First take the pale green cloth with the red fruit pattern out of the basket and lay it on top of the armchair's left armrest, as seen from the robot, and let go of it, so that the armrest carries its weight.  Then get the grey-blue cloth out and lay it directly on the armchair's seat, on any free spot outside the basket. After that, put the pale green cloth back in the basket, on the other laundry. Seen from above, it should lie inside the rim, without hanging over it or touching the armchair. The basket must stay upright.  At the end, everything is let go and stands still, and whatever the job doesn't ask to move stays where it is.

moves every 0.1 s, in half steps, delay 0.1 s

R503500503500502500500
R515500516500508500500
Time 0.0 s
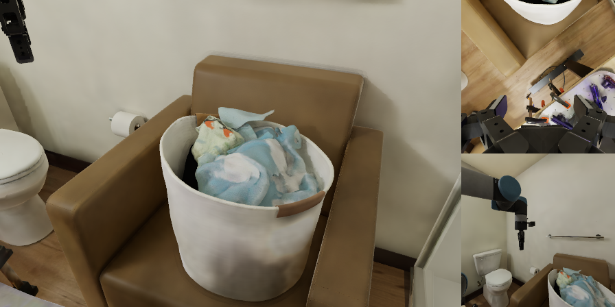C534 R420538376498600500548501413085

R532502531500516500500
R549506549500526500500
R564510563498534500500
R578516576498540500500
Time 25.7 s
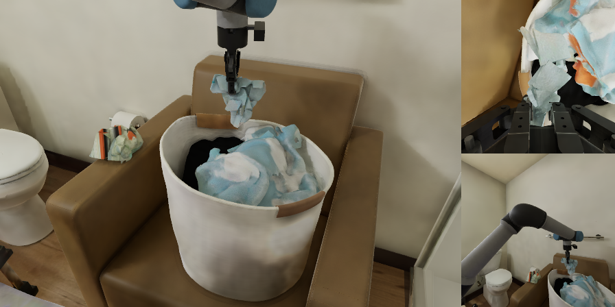C534 R498586457500600500492500400016

R413472448500508500490
R394472432500508500490
R380474419500508500490
R367480404500508500490
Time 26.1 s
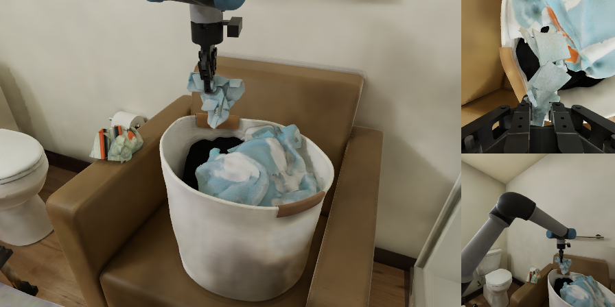C534 R482581446499600500488500401016

R359488394500510498490
R355496385500510498490
R356506379502508498490
R361514376502508500490
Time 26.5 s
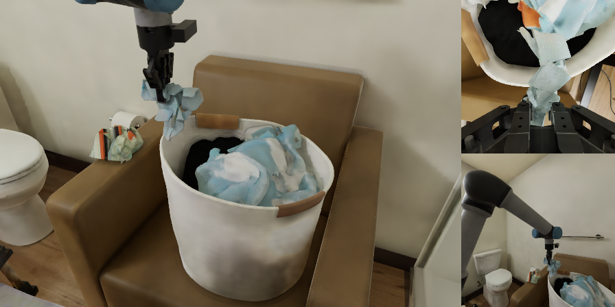C534 R456579426500600500482500402016

R368522380500508500490
R379528386500508500490
R395530398500506500490
R414530414502506500490
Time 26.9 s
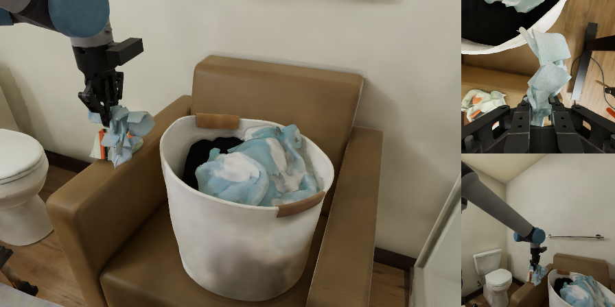C534 R432583404500600500477500403016

R438524436
R461518461
R485508484
R497504497
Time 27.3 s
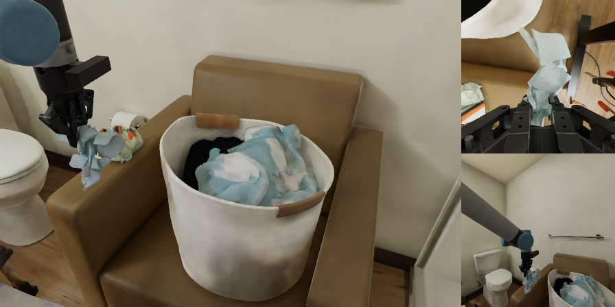C534 R421587393500600500475500403016

hold
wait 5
R502508502
R510526510498504500490
R520552523
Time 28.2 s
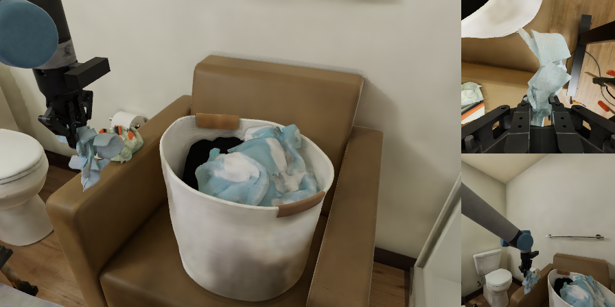C534 R421588393500600500475500403016

R528580531500506500490
R531604535500506500490
R532626533500508500490
R529642527500510500490
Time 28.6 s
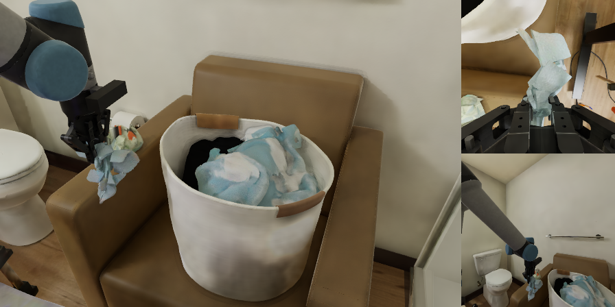C534 R426603399500600500471500404016

R523650517500510500490
R515654507500510502490
R507652497498508502490
R501642488500508500490
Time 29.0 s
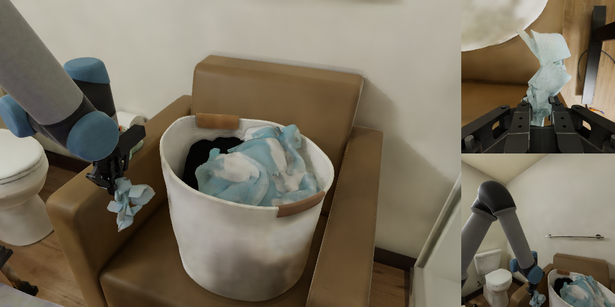C534 R430630402500600501466500406016

R494626480500508500490
R491604477500508500490
R490580479498506502490
R493548486
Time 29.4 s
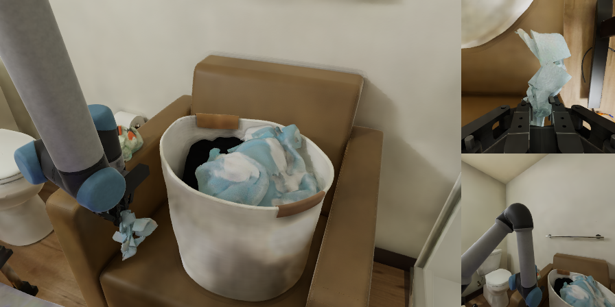C534 R429652399500600501461500408016

R497522493
R500506498
hold
hold
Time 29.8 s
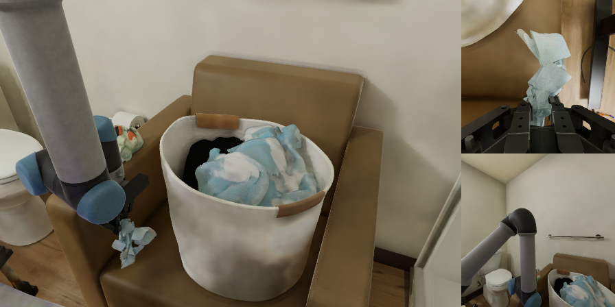C534 R428657398499600500461500408016

hold
R504512501
R503524503
R503532505
R503534505
R503522505
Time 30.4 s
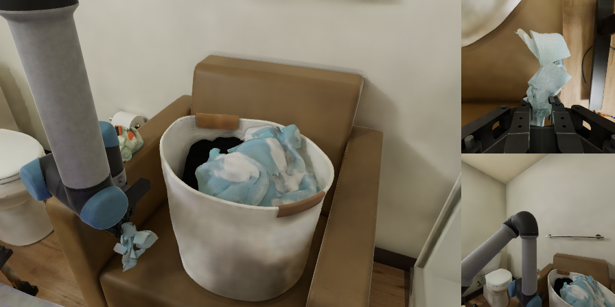C534 R429661398499600500460500408016

R503522505
R503524507
R502534509
R502532509
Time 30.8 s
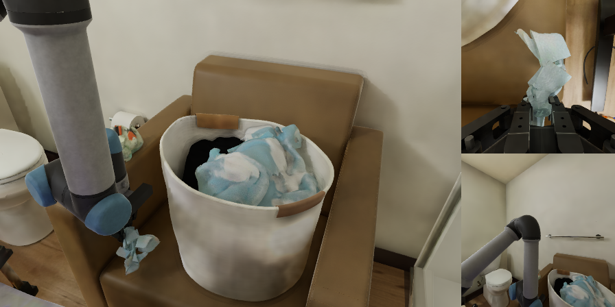C534 R429665399499600500460500408016

R501522506
R501522506
R502524511
R503530513
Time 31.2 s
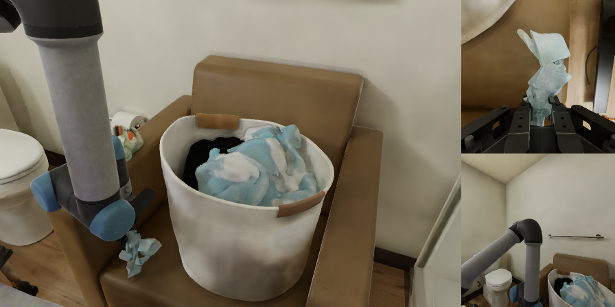C534 R430671400499600500460500408016

R503530513
R499522506
R499524506
R500524510
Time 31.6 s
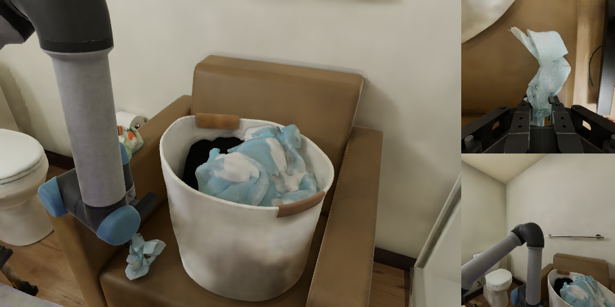C534 R431675402500600500460500408016

R503532515
R503530515
R502522511
R499514504
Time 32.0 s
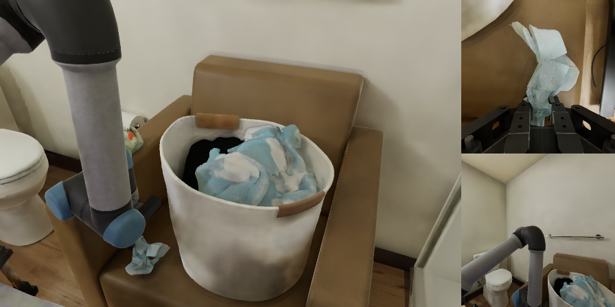C534 R431680404499600500460500408016

R498510502
R498510502
R498508502
R498504500500500500540
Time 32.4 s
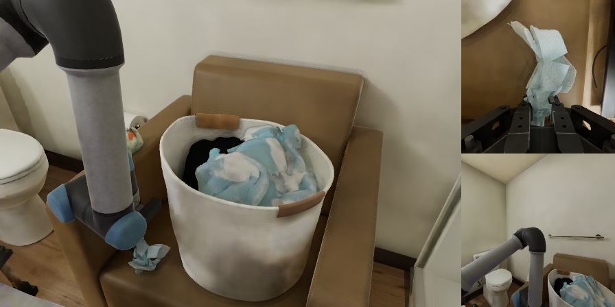C534 R432681404499600500460500408016

R498504500500500500540
R498502500500500500540
R498502500500500500540
R498500500500500500540
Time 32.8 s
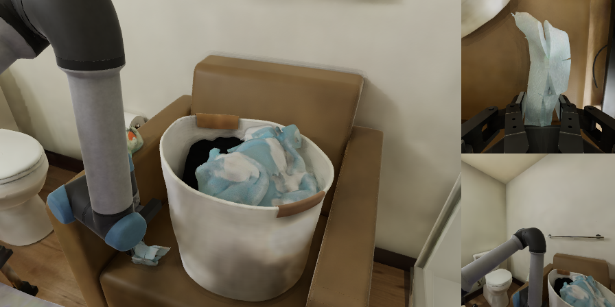C534 R431682404500600500460500408043

R500500502500500500536
R500500500500500500524
R500500500500500500512
hold
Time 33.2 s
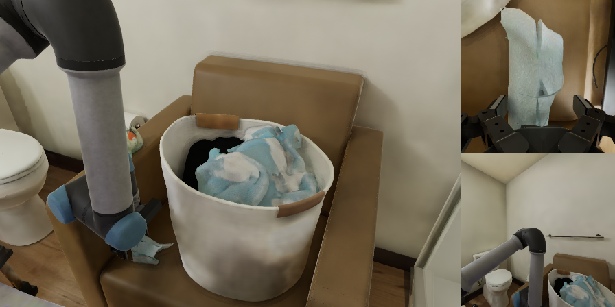C534 R431682404500600500460500408084

hold
hold
hold
hold
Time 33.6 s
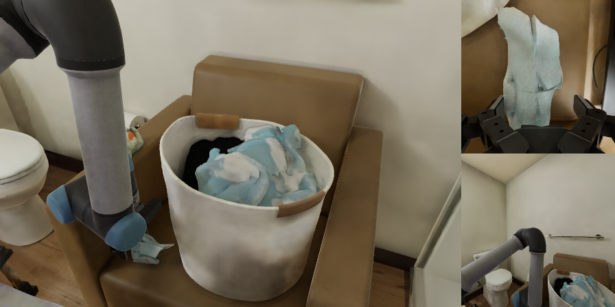C534 R431682404500600500460500408085

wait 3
R500488500
R500476500
R500466500
R500466502
R500464502
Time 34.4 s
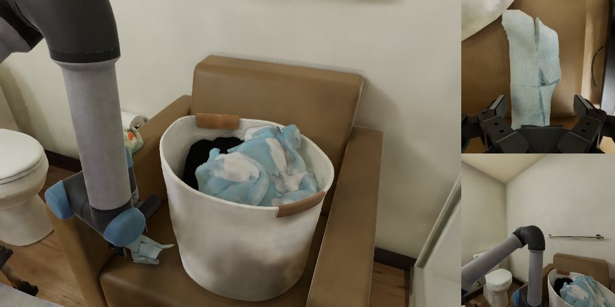C534 R431678404499600500460500408085

R502464502
R502470500
R500472498
R497470493
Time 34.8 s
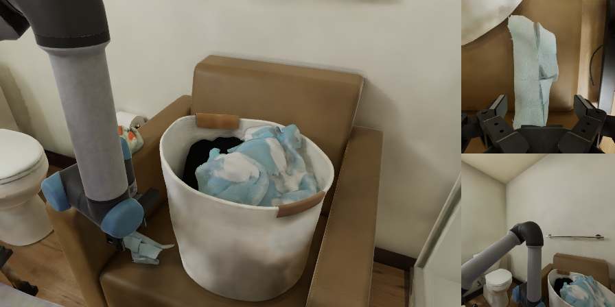C534 R431673404499600500460500408085

R498466491
R498466491
R500466492
R500466492
